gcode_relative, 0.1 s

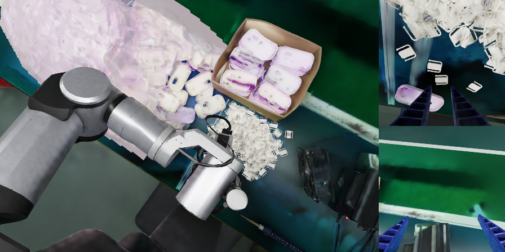R 442 -322 244, 80 20 -57, 26 -97 2, 103. L 171 19 24, -12 -5 -99, 37 -93 0, 31. Camera 318 46 754, -10 17 -98, 57 -80 -19

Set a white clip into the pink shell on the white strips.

T2 G91 G1 X-0.3 Y-0.2 Z-2.1
